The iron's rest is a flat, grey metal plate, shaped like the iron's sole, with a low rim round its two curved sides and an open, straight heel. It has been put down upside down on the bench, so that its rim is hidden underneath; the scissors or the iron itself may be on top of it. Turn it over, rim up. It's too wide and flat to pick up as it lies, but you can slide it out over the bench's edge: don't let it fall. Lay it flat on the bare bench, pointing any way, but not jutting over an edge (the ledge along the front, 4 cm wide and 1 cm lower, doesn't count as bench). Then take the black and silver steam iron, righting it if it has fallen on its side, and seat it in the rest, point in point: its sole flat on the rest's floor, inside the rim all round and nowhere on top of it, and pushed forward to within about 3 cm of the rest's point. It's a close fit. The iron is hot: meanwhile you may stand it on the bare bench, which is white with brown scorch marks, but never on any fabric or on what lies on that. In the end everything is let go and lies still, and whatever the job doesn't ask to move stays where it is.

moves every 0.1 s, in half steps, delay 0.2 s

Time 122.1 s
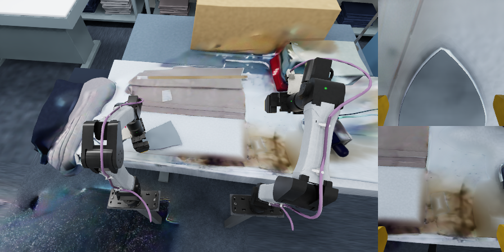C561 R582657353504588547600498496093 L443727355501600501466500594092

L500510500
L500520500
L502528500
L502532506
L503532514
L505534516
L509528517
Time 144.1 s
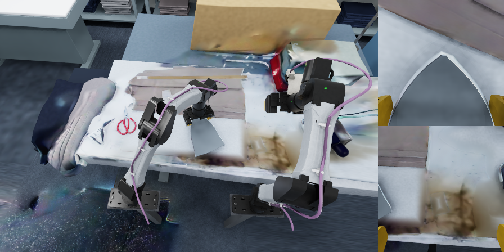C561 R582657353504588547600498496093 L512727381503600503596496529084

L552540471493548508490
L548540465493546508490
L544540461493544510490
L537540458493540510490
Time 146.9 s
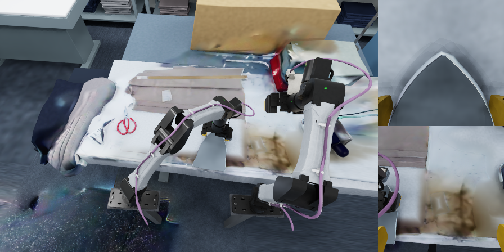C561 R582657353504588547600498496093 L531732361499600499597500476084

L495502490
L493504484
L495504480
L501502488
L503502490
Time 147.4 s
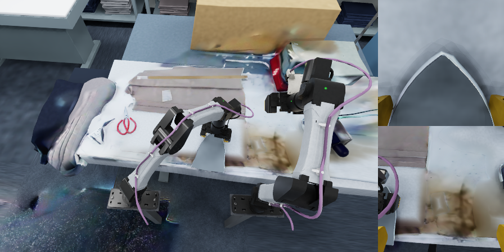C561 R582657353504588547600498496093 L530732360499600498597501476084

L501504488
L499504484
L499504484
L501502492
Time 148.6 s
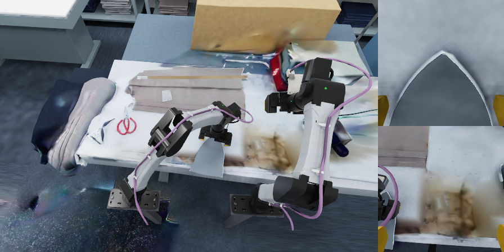C561 R582657353504588547600498496093 L529733356499600499597500474092

hold
hold
hold
L503496508
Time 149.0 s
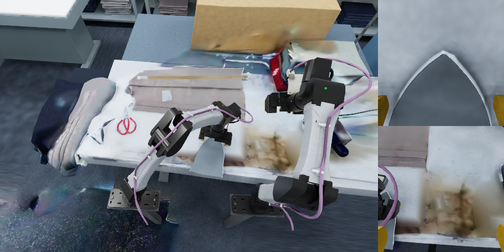C561 R582657353504588547600498496093 L529733356499600499597500476092

L505488518
L505460520
L499442516
L476436506496500506500
L458434495495500510500
L447442491495500510500
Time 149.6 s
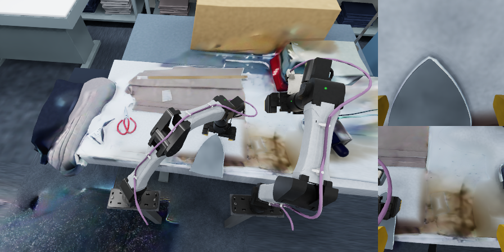C561 R582657353504588547600498496093 L533724359504600502597497476092

L432434500502498506500
L418430509508498503500
L406438510510498503500
R486512495498496500495 L401452512510498505500
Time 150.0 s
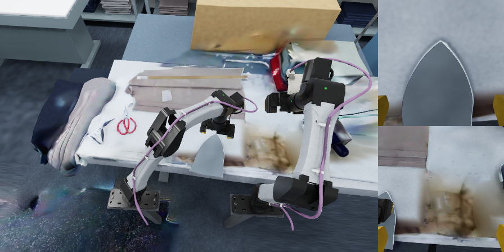C561 R582657353504588547600498496093 L529716357502600501597498477092

R469526492498494500495 L398466510510498507500
R457538489496492500500 L401470512512498505500
R467524490 L431480514512500503500
R474516494504496498495 L435476518514500501500
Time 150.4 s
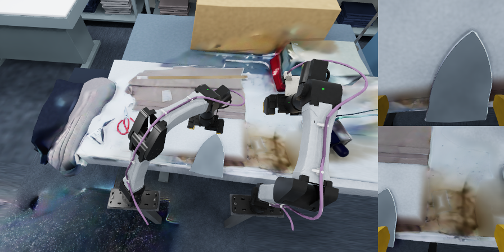C561 R580660352502589545600499499089 L515706357502600505598499480092

R474520496504498496495 L431476518514500503500
R461532492502494496500 L413472518514500503500
R459534491502494498494 L405464520518498503500
R461534492502496498494 L405462518518498503500
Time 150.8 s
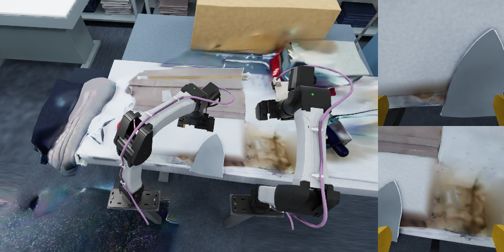C561 R574664351499590543600499504085 L507702357503600510598499482092

R463532492502496498500 L407464516518500503500
R476520498 L435482514512502503500
R478520497504500498495 L435484514512502505500
R474524498504500498495 L431482514512502505500
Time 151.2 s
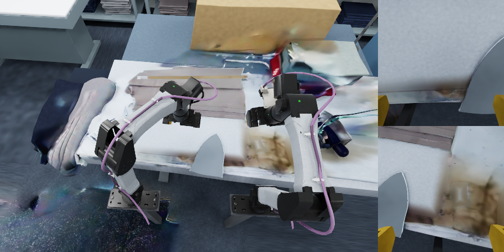C561 R566671348496592540599499512080 L491694358504598518599499486092

R463532492502496498500 L413476514514500505500
R476522496 L433478514512500503500
R476522498504500498494 L433478512512502505500
R472524498504500498494 L429480511510502505500
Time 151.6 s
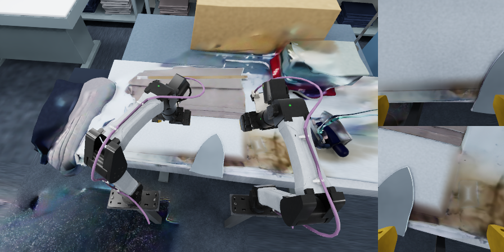C561 R561675347495592539599499515076 L483690359504598522599499488092

R461534492502496498500 L412476510510500505500
R476522496 L434482506508500505500
R478522497504500498495 L436482502508504505500
R474524498504500498495 L430484498506504506500
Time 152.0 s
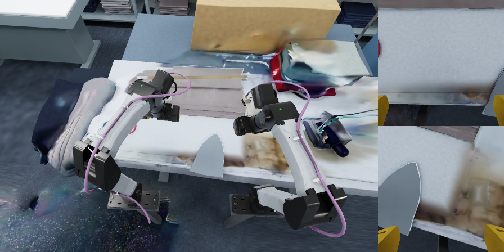C561 R554680345493593536598500521071 L471684361504595530600499491092

R463534492502496498500 L414480499506502504500
R476524496 L438486498
R476524498504500498494 L444484498504506502500
R472526498504500498494 L442482498504506502500
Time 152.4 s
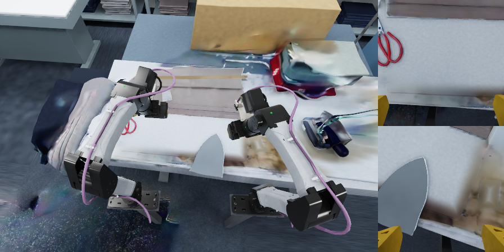C561 R549685344492594534597500525066 L459678362502593536600500495092

R463536492502496498500 L426474501508504499500
R478526497 L446476501508504499500
R478528499502502498494 L450470503510508499500
R474530500502500498494 L450466507510508497500
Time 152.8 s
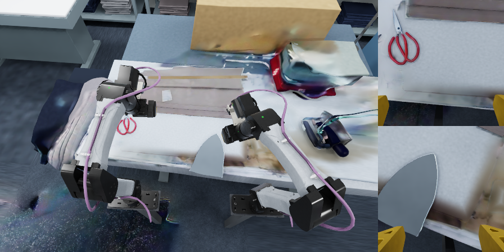C561 R544689342490594533596500529061 L450676362500593538600501497092

R468536496 L442462510512506497500
R474534498500500498500 L448462507514506499500
R486524503 L474472506510510499500
R488524503500502498495 L490482505508510499500
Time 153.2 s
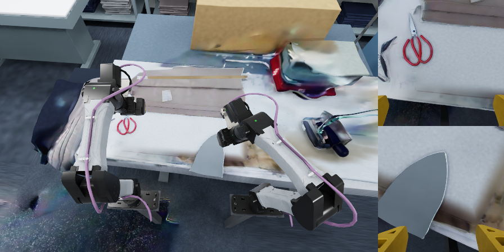C561 R538693341489594533595500532056 L439672362500591542600500500092

R486526501500500496495 L500486506506510498500
R484530499 L500490506506506498500
R486528499498500496500 L498490506506506498500
R488524501 L496490506506504500500
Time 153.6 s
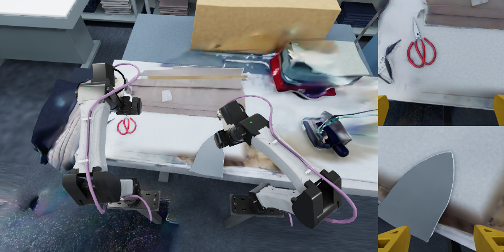C561 R535695340488594532594501534052 L438670361501590543600500497092

R490522501500500496500 L497490508
R490522499 L499490508
R490522497 L500492506
R494520498 L498496506
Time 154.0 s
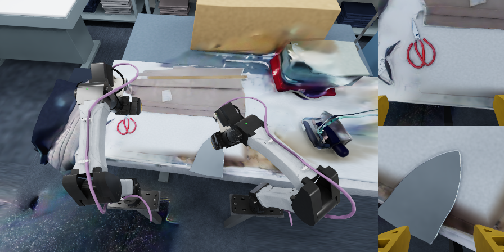C561 R533698340487594531594501535052 L437670361502590544600500496092

R500518500 L498498504
R504514502 L498498504
R506514502 L498498504
R506514502 L500498504
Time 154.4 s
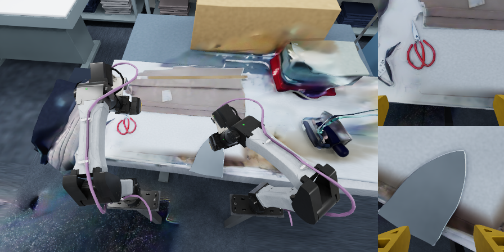C561 R531699340487594531593501536052 L437669362502590544600500495092

R506514502 L500498504
R504510500
R502506500
hold
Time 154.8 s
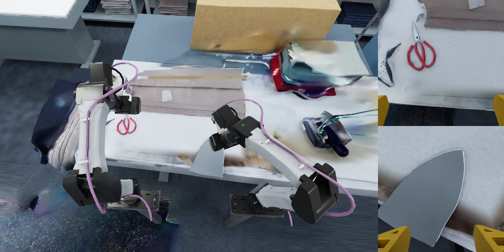C561 R531700340488594531594501535052 L437669362502589545600500495092

hold
hold
hold
hold
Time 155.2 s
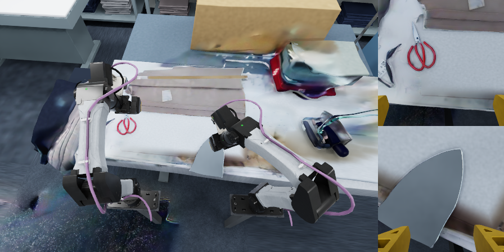C561 R532700340489594531594499534052 L437669362502589545600500495092

R493508486505490490500
R486516475515482477500
R484522465520476469500
R488518471526478464500
R495512478530482464500
R495510482532482466500
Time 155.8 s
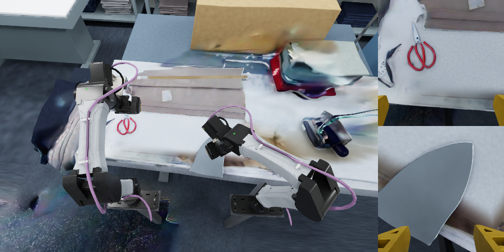C561 R528705334496594534588487546052 L437669362502589545600500495092

R497514480532482464500
R497518480532482462500
R497516480532484462500
R497514480534484462500
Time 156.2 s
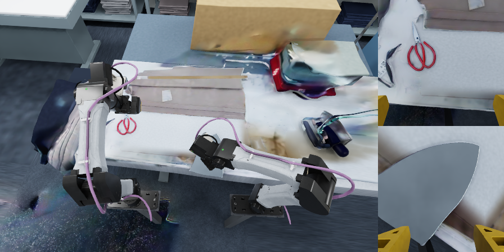C561 R525708328506588547575465556052 L437669362502589545600500495092

R497512480534484462500
R499512480534482462500
R503512480534482460500
R507510478533482458500
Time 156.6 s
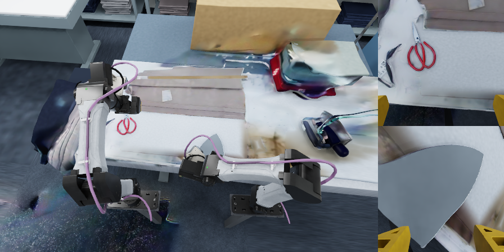C561 R520712322513579560559445559052 L437669362502589545600500495092

R509508477533482456500
R509504479533482456500
R505500482536482460500
R499496484538482462500
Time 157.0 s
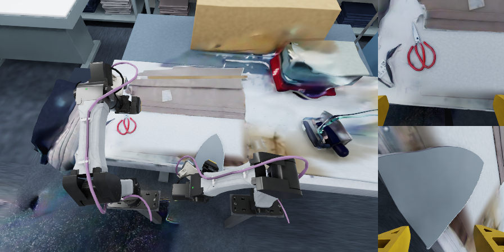C561 R517717317517569571542430558052 L437669362502589545600500495092

R493496486540484465500
R493496488542486467500
R496500494546490469500
R500500496550492471500
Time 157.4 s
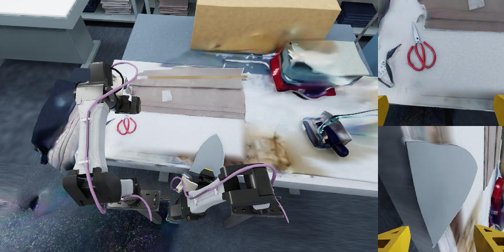C561 R516724311520552583520415548052 L437669362502589545600500495092

R502500502551496475500
R504492506549498479500
R503484508543500483500
R500472506531498486500
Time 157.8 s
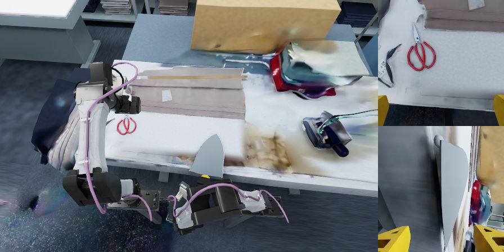C561 R515731309521531593509405530052 L437669362502589545600500495092

R500470504527498484500
R500472502525498482500
R498480502527498478500
R502482502527498476500
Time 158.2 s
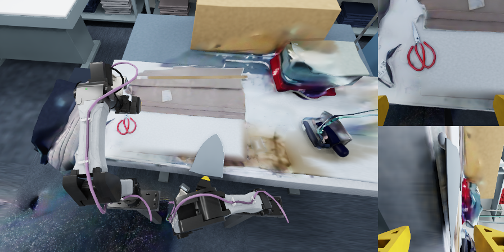C561 R516733310522519596510402518052 L437669362502589545600500495092

R500478500527500476500
R498474500523500477500
R498468500508498433500
R498464500493496390500
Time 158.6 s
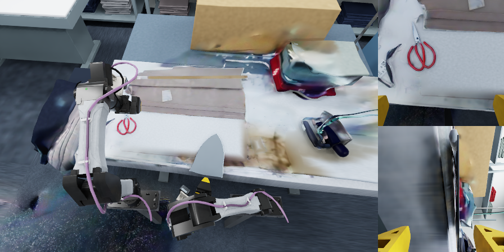C561 R516737310522509597509401507052 L437669362502589545600500495092

R498464500483496353500
R496468500475496333500
R496470498473496321500
R498470498472496315500
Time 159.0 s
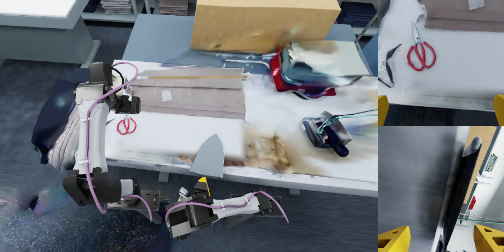C561 R516736310522505597482402510052 L437669362502589545600500495092

R498470500470496314500
R500470500470496312500
R500470500470496310500
R500470500470496310500
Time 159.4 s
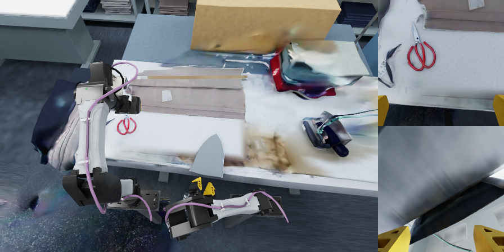C561 R515736310522505597422440521052 L437669362502589545600500495092

R500470500470496310500
R500470500470496310500
R500470500470496308500
R500470500470496308500
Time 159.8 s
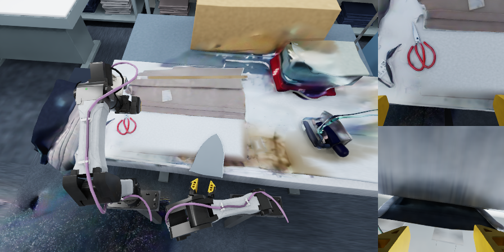C561 R515736310522505597405523520052 L437669362502589545600500495092

R500470500470496308500
R502470500470496308500
R502470500479496351500
R502470500489498394500
